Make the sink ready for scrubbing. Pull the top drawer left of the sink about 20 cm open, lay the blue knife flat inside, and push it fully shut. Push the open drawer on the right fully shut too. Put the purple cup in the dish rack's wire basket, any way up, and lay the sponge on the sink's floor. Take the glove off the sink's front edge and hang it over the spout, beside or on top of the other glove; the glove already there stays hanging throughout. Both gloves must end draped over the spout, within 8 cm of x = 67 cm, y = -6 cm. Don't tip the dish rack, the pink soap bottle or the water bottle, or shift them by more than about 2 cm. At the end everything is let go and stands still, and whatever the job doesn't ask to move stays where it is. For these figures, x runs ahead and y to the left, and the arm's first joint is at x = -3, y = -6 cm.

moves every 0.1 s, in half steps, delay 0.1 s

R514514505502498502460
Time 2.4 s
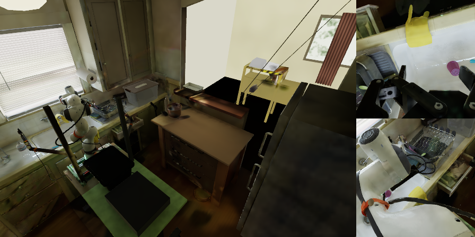C535 R217789696507599512418512444084e278716587

R531528510504496502460
R564560524508492505460
R595584533513488507460
R619604538515486509460
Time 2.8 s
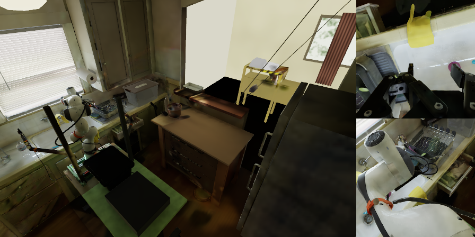C535 R222795700505599514419512443052e279716586

R629612535517484511460
R629614533519484513460
R627614533519482513466
R624614531519482513476
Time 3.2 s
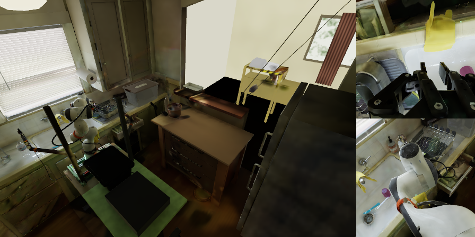C535 R242813706499598521422512439015e282718584

R622614532519482511485
R622618530519482509494
R622622528517482507500
R626626521517482507500
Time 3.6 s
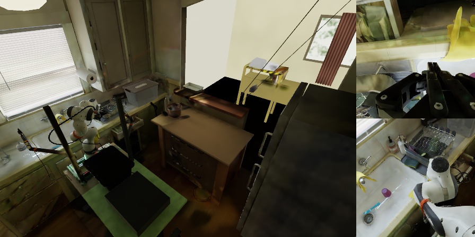C535 R260830710490595529426512434000e286718588

R628628519514484505500
R623628513514484505500
R621628510514484505500
R623628505514484503500
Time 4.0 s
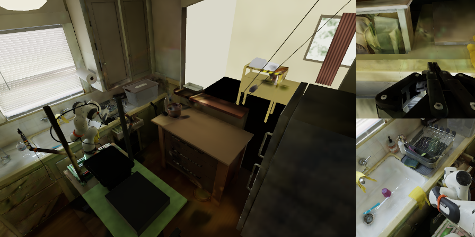C535 R279848711483592534430513430000e292718599

R628630501514484503500e622564584
R634634501516484505500e645588564
R638642496517484507500e663614543
R621652504515486511500e669632540
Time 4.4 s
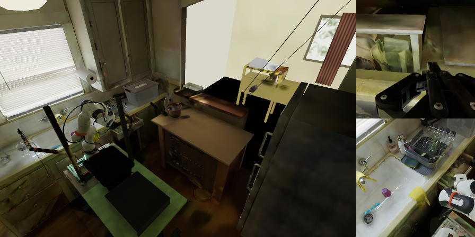C535 R295863710482591538433517428000e304725609

R597660511513486513500e667648540
R558660530511488513500
R526650552511490511500
R502618562509494507500
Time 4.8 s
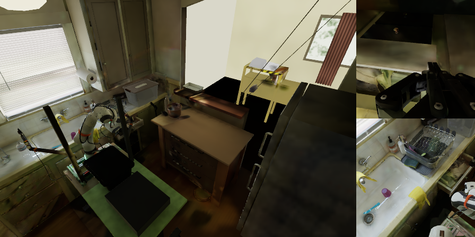C535 R309884709476589540435516425000e321739616

R494590563508496503500
R488554557506496502500
R485532549506498498500
R483516543
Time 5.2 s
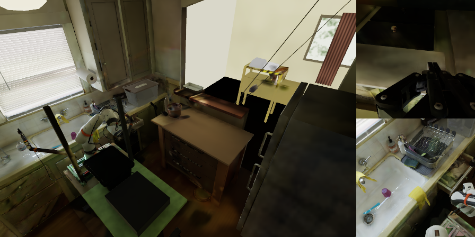C535 R306895716473587541436516424000e327750625

R479510540
R461506549
R442504562
R423504578
